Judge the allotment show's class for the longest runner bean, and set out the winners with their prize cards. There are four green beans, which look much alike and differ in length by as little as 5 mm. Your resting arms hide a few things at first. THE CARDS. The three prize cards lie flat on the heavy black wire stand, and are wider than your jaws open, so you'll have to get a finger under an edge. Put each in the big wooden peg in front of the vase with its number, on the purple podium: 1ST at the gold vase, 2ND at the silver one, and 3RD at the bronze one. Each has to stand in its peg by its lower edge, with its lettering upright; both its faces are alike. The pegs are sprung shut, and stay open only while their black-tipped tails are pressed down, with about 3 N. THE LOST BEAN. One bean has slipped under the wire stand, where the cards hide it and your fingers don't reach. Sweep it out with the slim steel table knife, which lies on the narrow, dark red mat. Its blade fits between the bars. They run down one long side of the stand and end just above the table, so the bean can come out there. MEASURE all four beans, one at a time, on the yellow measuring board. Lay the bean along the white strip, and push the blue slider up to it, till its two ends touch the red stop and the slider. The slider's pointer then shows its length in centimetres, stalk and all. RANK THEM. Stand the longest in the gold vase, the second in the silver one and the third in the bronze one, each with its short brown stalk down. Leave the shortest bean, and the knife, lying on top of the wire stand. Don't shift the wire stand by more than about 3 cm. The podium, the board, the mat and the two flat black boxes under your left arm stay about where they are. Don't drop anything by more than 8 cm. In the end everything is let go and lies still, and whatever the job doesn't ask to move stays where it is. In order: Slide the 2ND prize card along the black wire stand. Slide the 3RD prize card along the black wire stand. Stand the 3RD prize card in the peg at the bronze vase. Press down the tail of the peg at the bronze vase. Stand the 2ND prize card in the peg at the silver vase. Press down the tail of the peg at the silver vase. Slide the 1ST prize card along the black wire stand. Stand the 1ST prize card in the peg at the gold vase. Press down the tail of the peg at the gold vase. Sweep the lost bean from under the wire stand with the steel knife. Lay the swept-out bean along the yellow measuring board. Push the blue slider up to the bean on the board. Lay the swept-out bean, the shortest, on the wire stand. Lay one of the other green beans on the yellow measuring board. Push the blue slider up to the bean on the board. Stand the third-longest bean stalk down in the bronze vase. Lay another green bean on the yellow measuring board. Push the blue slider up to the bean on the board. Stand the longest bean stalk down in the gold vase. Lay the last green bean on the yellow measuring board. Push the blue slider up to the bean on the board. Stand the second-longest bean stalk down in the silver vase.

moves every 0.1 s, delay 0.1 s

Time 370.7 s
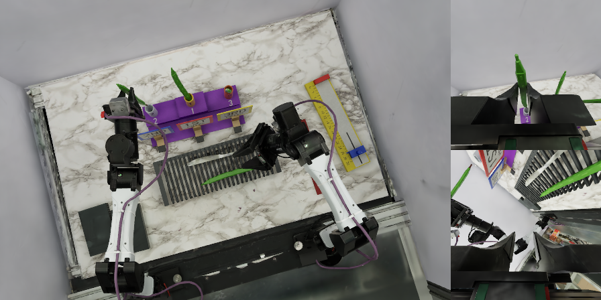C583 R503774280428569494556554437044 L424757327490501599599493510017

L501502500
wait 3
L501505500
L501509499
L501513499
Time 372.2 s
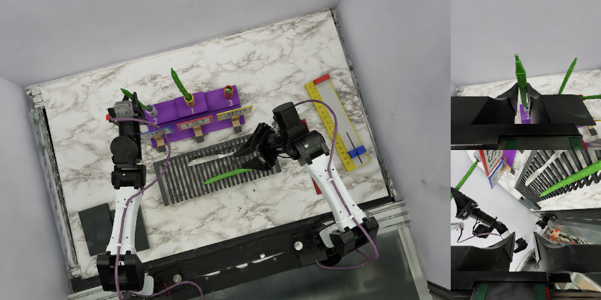C583 R503774280428569494556554437044 L424769327489504599599494511017

L508514502
L508516502
L507513501
L506511501
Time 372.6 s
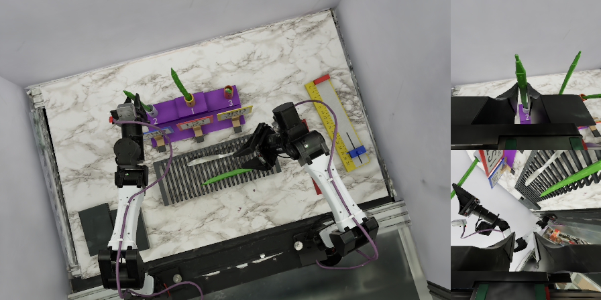C583 R503774280428569494556554437044 L425773327489503599599493511017

L505511500
L505511501
L505511501
L506510501
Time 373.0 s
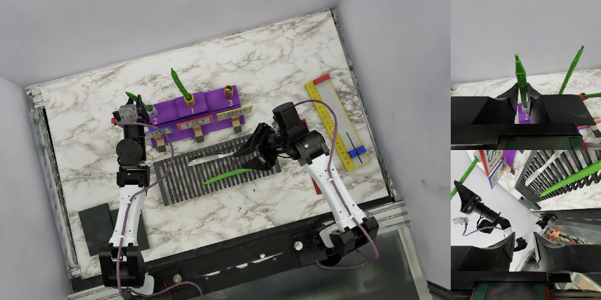C583 R503774280428569494556554437044 L425776327489502599599492511017

L506509500
L505507500
L505504500
L504502500
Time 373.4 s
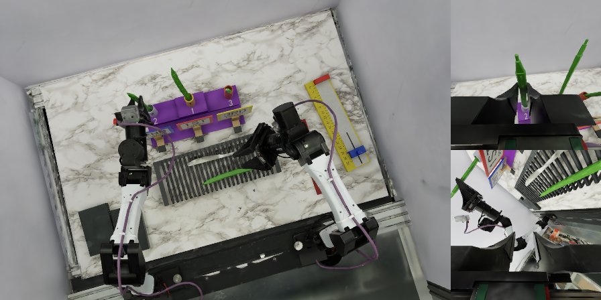C583 R503774280428569494556554437044 L426779327489503599599492511017

L504501500
L504501500
L504501500
L504501500
L503501500
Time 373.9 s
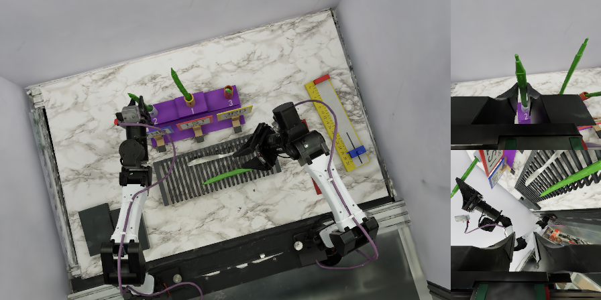C583 R503774280428569494556554437044 L426779327489502599599493511017

L502500500
hold
hold
hold
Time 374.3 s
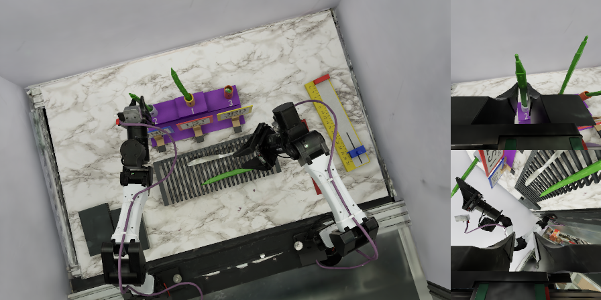C583 R503774280428569494556554437044 L427780327489502599599494511017

L501499500500501499529
L501499500500501499529
L501499500500501499527
hold
hold
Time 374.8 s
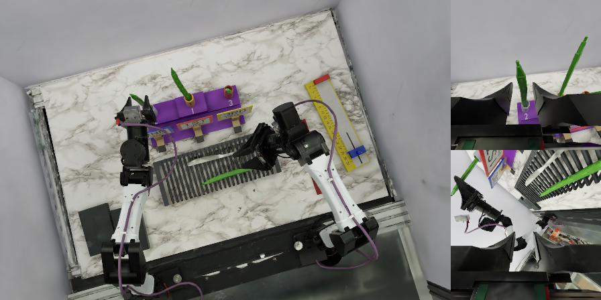C583 R503773279428569494556554437044 L427780327489502599599494511045

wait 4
L502494486
L503489472
L503487472
L504471466503500500500
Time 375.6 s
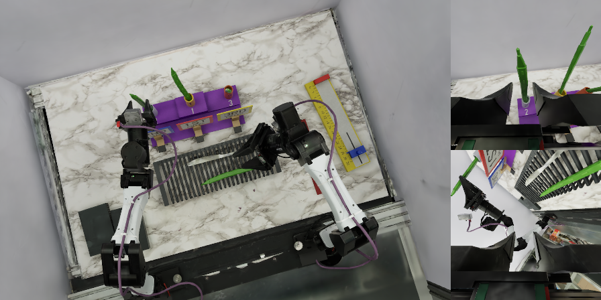C583 R503774280428569494556554437044 L427783323489506599599494512045

L506462464505500500500
L506472464
L506475463
L504479465
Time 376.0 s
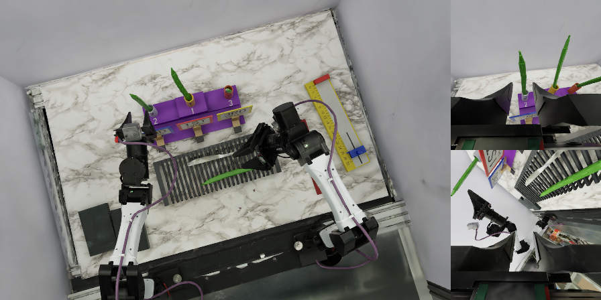C583 R503774280428569494556554437044 L428776314490502599599493510045

L503486466
L502489474
L501490478
L500495480
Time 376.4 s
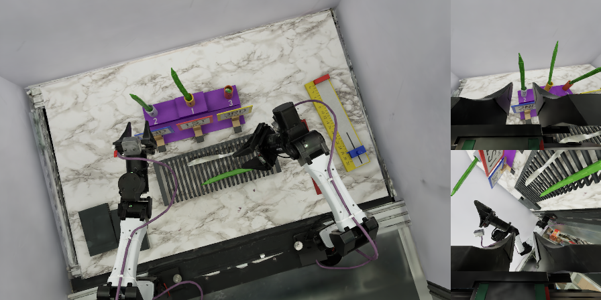C583 R503774280428569494556554437044 L429770306491500600599493509045

L500498481
L501496482
L500494484
L500495485
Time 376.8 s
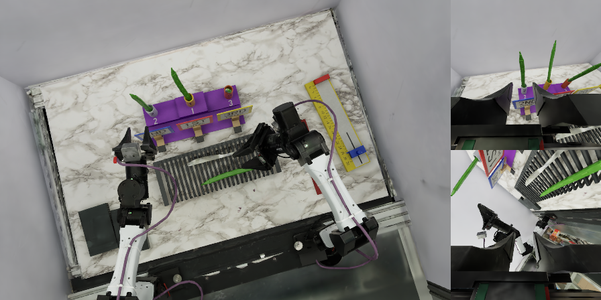C583 R503774280428569494556554437044 L430768301491501600599493509045

L500496486
L500497486
L500498488
L500499490
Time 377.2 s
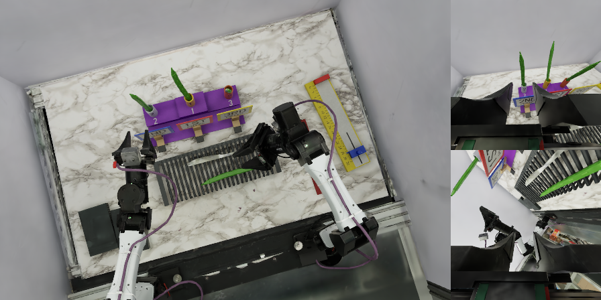C583 R503774280428569494556554437044 L430767298491501600599493509045

L499499493
L499500494
L499501495
L499500495
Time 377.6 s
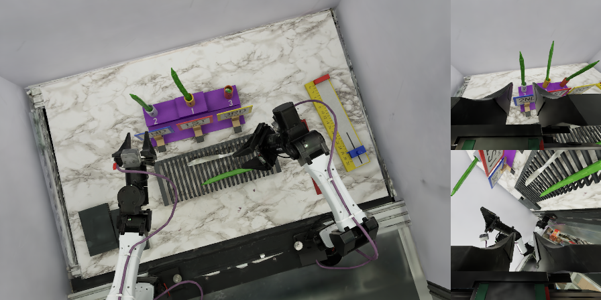C583 R503774280428569494556554437044 L430767297490501600599493510045

L500499495
L500499497
hold
hold
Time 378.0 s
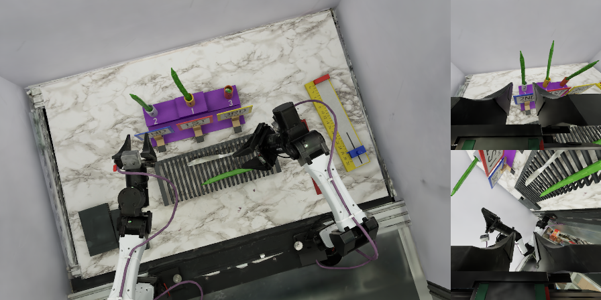C583 R503774280428569494556554437044 L430766296489501599599493511045

L499502500
hold
hold
hold
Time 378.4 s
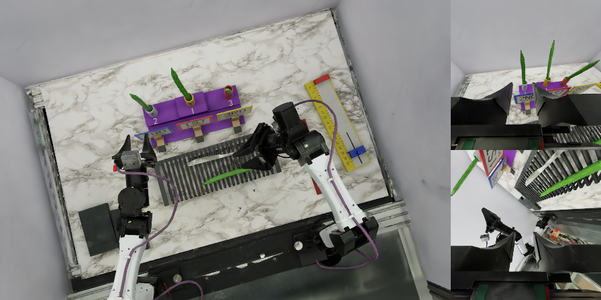C583 R503774280428569494556554437044 L430766296489502599599493511045

hold
hold
hold
hold
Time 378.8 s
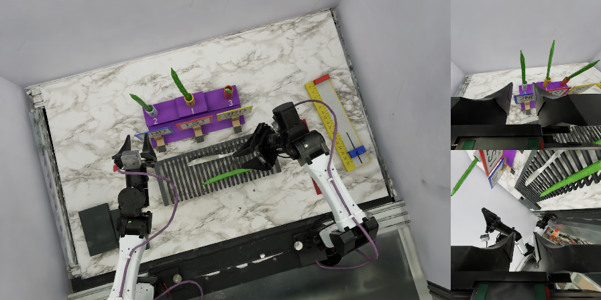C583 R503774280428569494556554437044 L430766296489502599599493511045

hold
hold
hold
hold
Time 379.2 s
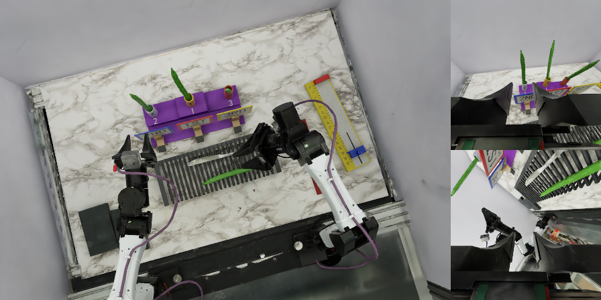C583 R503774280428569494556554437044 L430766296489502599599493511045

hold
hold
hold
hold
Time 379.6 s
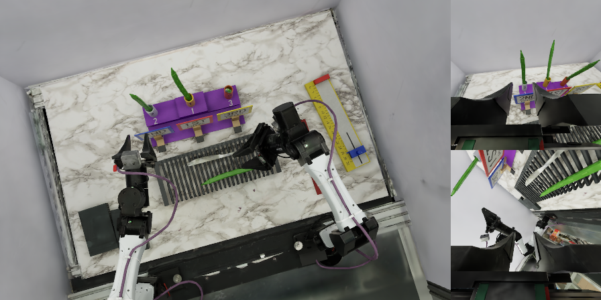C583 R503774280428569494556554437044 L430766296489502599599493511045

done
